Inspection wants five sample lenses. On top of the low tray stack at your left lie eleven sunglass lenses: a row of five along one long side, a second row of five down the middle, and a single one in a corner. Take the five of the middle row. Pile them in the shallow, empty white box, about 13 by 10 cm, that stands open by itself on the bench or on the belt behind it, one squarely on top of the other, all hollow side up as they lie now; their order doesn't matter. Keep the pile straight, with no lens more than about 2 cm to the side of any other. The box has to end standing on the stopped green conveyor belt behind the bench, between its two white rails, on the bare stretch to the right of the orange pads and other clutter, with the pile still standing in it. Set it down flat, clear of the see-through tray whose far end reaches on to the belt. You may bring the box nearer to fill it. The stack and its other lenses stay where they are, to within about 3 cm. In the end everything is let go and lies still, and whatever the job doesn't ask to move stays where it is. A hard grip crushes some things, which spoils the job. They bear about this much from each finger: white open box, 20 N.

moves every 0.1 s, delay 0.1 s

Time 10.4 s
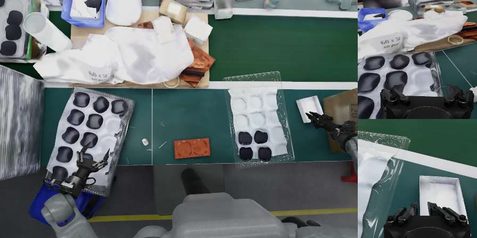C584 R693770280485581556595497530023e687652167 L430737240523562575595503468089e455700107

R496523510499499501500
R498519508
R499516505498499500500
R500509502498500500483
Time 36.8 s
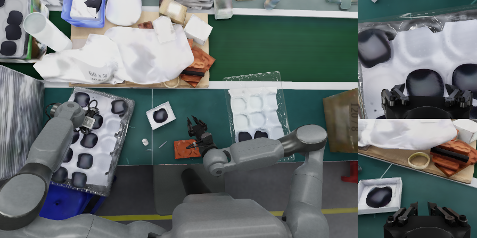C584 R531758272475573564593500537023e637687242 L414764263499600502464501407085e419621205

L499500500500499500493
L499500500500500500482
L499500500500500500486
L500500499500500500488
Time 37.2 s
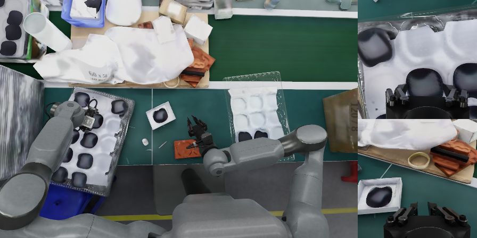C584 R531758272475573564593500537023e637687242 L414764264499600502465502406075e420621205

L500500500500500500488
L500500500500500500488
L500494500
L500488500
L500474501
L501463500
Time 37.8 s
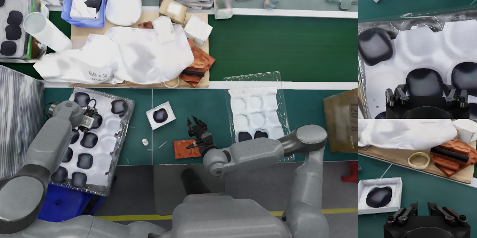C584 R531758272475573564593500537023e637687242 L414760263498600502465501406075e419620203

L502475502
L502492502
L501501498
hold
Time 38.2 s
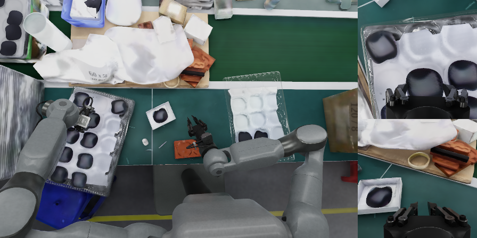C584 R531758272475573564593500537023e637687242 L414752264498600502465502406075e419616199

hold
L516500501500502500490
L531500502500505500490
L539500504500506500490
L538501504500508500490
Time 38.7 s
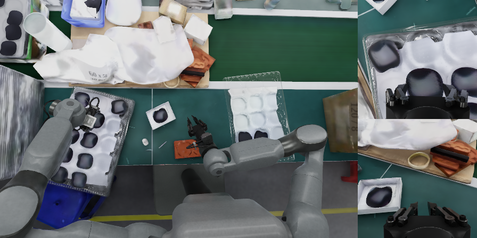C584 R531758272475573564593500537023e637687242 L421752264498600502461501408075e421614201

L539501503500510499490
L537500503500511500490
L537500504500511500490
L538501504500510500490
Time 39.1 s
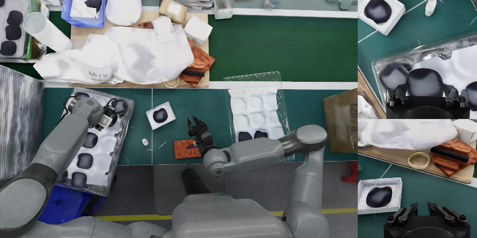C584 R531758272475573564593500537023e637687242 L435753266499600502449501414075e424612206

L537501503500510500490
L538501503500511500490
L538501503500511500490
L537501503500510500490
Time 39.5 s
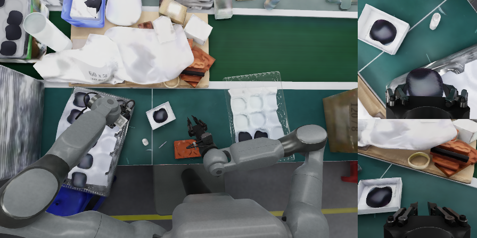C584 R531758272475573564593500537023e637687242 L450753268499600502437501422075e429611213

L537500503500510500490
L538500504500511499490
L537501504500511499490
L536501503500511500490
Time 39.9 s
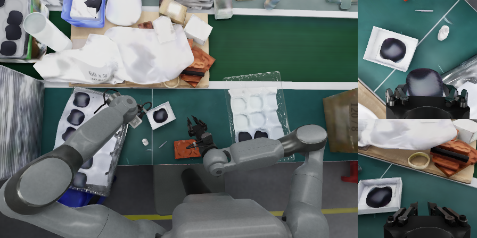C584 R531758272475573564593500537023e637687242 L464753269500600502426501432075e436610220

L538501503500511500490
L538501503500510500490
L536506503500510500490
L536510504500511500490
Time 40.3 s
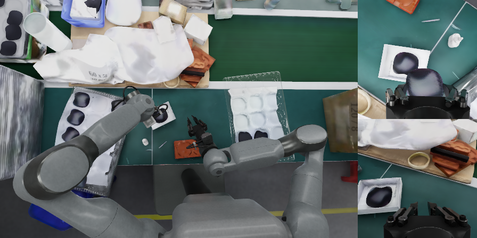C584 R531758272475573564593500537023e637687242 L479754271500600502417501444075e443610227

L534512504500510500490
L526520504501508500490
L519529503501506500490
L513529501500504500490
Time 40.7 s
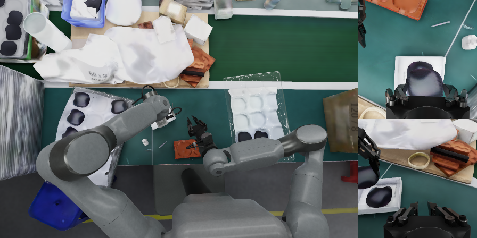C584 R531758272475573564593500537023e637687242 L490761272500600502410501455075e451614235

L508529502
L503533503
L501523501
L500518501
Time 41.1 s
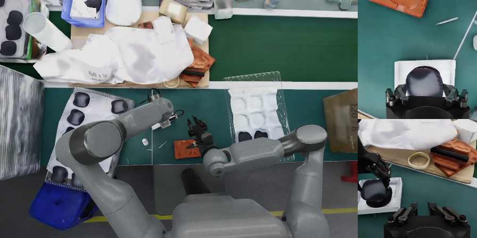C584 R531758272475573564593500537023e637687242 L493773272500600502409501458075e455623241

L500520504
L500519501
L499513501
L500506503500500500515
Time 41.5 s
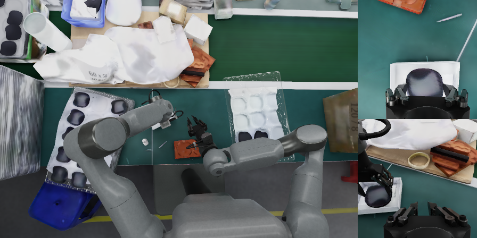C584 R531758272475573564593500537023e637687242 L493780272500600502409501458075e457628243

L500502502500500500515
L500500502501500500511
hold
hold
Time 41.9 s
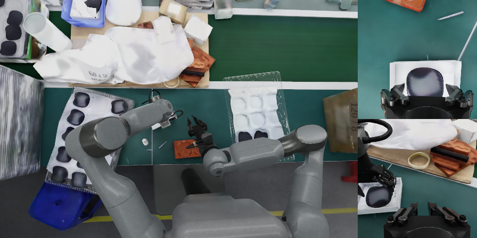C584 R531758272475573564593500537023e637687242 L493781273500600502409501458088e457629243

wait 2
L500485500
L500470500
L500460501
L501458500
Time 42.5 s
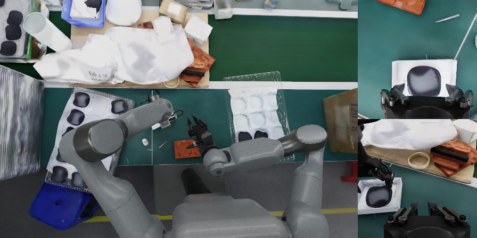C584 R531758272475573564593500537023e637687242 L493773272500600503409501458088e455623241

L499458499
L496459499
L487464495
L478468492
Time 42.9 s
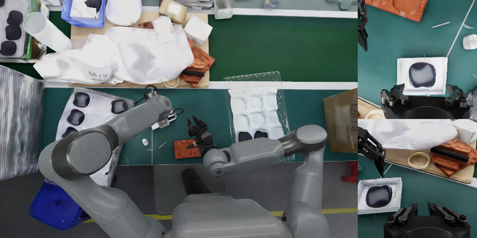C584 R531758272475573564593500537023e637687242 L491757272500600503409502458088e451612234

L484483493
L496494497
L500500498
hold
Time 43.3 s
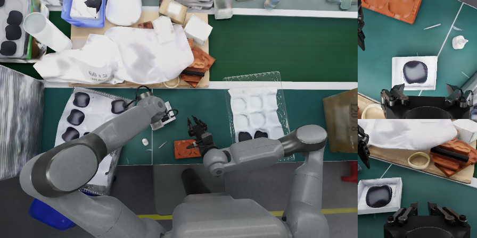C584 R531758272475573564593500537023e637687242 L486751270500600503409502458088e447607228

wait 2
L495500500499499500500e499499499
L482501499499497501500e497497496
L464502499500493501500e494493491
L448503497499489501500e492490487
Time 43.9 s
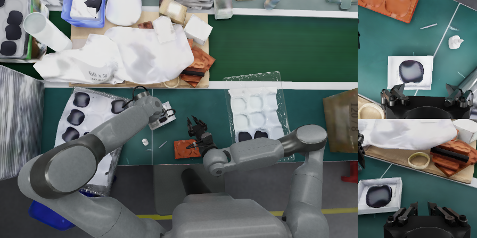C584 R531758272475573564593500537023e637687242 L481751269500600502411501455088e446606227

L434502493499485502500e490489484
L426500489500483502500e488488480
L421499483500482501500e487488478
L418498478500481501500e487489477
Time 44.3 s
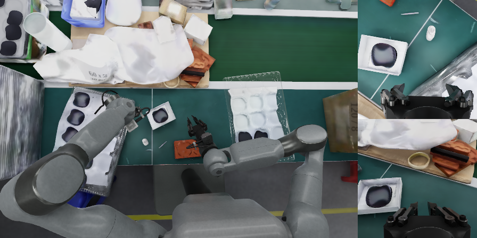C584 R531758272475573564593500537023e637687242 L456752264498600500422499438088e442602220

L419496473500480501500e487490477
L425495469501481500500e488491477
L433495467502482500500e489492478
L442495467501483500500e490494480
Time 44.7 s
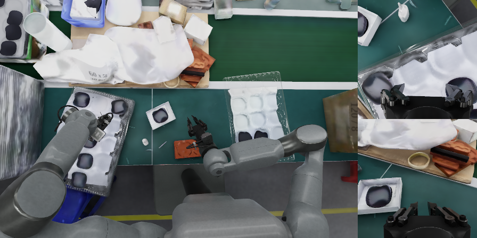C584 R531758272475573564593500537023e637687242 L425751252498600501441500419088e437598210

L454495471501486500500e492496483
L466496478502490500500e494497488
L481498487501494500500e497498493
L492499495e498500497
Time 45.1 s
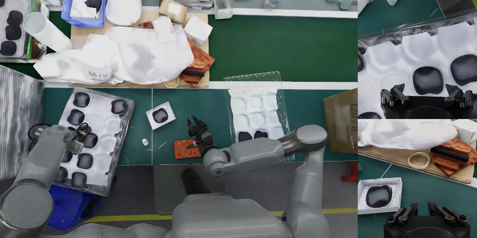C584 R531758272475573564593500537023e637687242 L409749241499600502456501410088e435596204

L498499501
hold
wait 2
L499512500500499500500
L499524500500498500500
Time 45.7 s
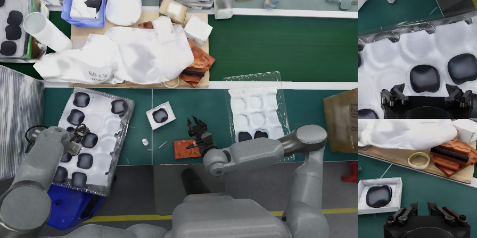C584 R531758272475573564593500537023e637687242 L408750240498600502458501409088e434597204

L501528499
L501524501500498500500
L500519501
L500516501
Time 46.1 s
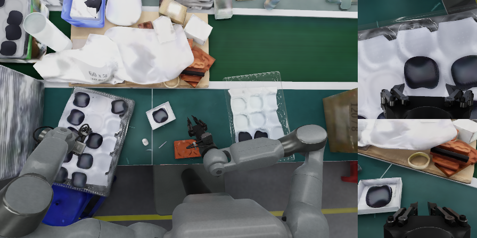C584 R531758272475573564593500537023e637687242 L408760240498600502460501408088e430603207

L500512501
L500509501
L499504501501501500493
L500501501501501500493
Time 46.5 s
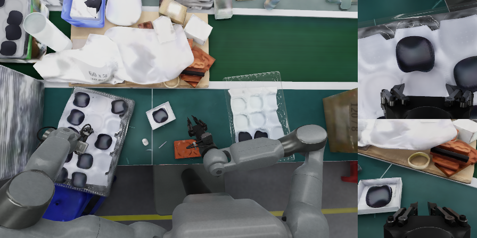C584 R531758272475573564593500537023e637687242 L408764240498600502460501408088e429607208

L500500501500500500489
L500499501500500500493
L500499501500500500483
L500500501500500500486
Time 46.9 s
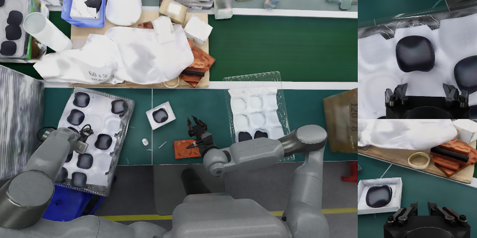C584 R531758272475573564593500537023e637687242 L408764240499600502460501408075e429607208

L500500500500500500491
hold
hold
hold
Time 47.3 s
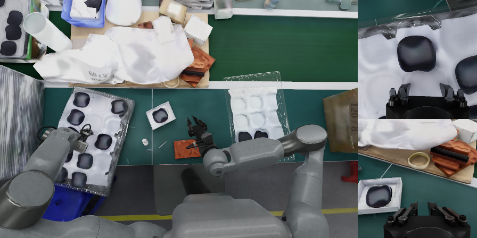C584 R531758272475573564593500537023e637687242 L408764240499600503460502408064e429606208

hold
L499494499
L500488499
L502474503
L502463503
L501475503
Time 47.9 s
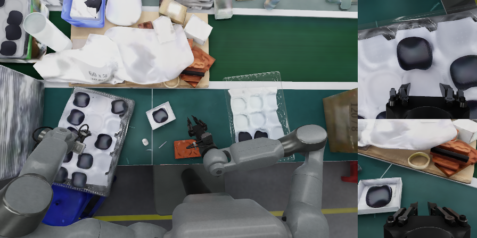C584 R531758272475573564593500537023e637687242 L408757239498600501460501408064e431602206

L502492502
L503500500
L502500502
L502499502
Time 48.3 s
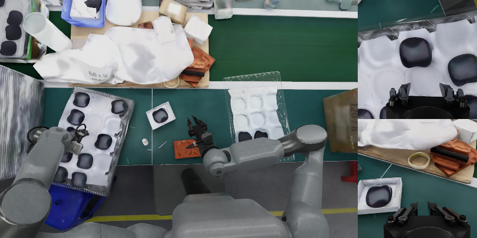C584 R531758272475573564593500537023e637687242 L407752240498600502460501408064e433598204

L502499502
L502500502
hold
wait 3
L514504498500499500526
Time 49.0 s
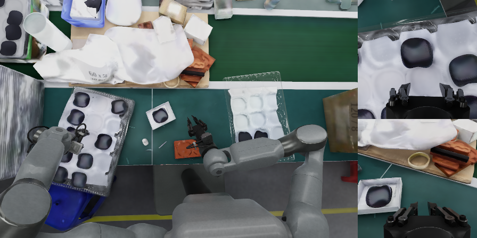C584 R531758272475573564593500537023e637687242 L408752240498600502460501408064e433598204

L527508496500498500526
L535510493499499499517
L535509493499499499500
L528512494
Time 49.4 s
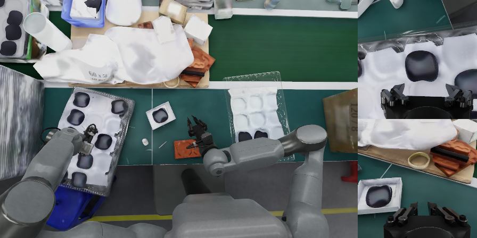C584 R531758272475573564593500537023e637687242 L418755239499600503463502407088e434598206

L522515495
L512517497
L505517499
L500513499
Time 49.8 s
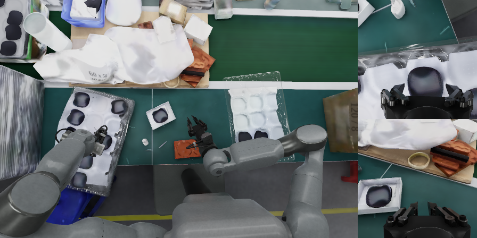C584 R531758272475573564593500537023e637687242 L426761238499600502463501407088e434601209

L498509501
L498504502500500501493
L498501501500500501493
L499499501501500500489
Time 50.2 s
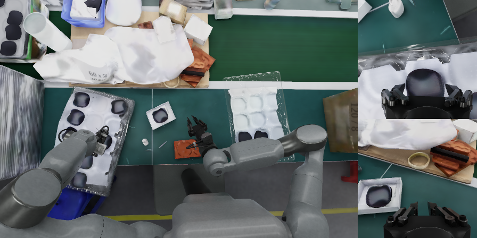C584 R531758272475573564593500537023e637687242 L426764238499600502463501407085e433603211

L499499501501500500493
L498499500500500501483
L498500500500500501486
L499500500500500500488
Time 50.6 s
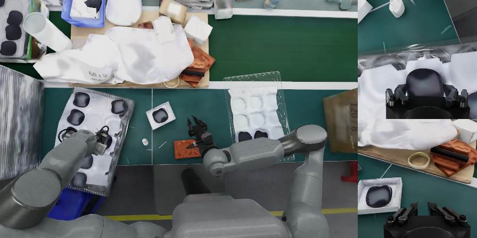C584 R531758272475573564593500537023e637687242 L426764238499600502463502407075e433603211

L500500500500500500488
L499500500500500500488
L499494500
L499487500
L500474500
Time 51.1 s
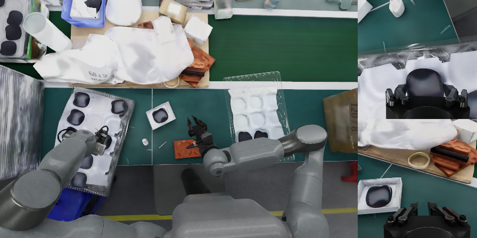C584 R531758272475573564593500537023e637687242 L425762238499600502463502407075e433602210

L501464500
L500475501
L500492501
L501500498
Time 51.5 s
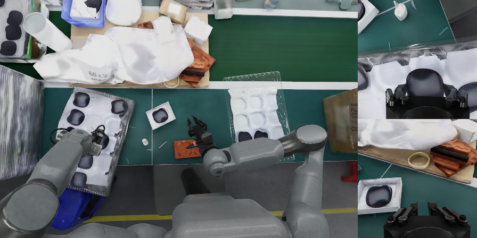C584 R531758272475573564593500537023e637687242 L425753239498600503463502407075e437594205

hold
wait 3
L514500506500502500490
L527500513500504500490
L533501515500506500490
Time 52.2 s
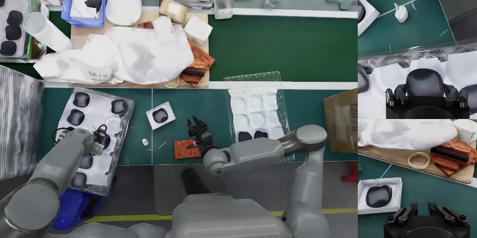C584 R531758272475573564593500537023e637687242 L429752240498600502462502408075e438594206

L532501514500508500490
L533501515500510500490
L531501515500510500490
L532502514500511500490
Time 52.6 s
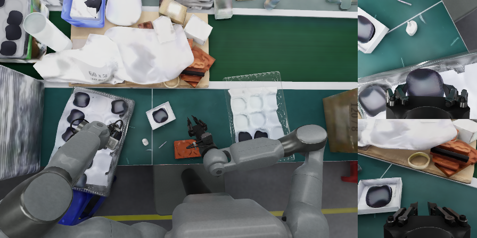C584 R531758272475573564593500537023e637687242 L441753246499600503451502413075e442594212

L532502515500511500490
L531501514500510500490
L531501515500510500490
L533501516500511500490
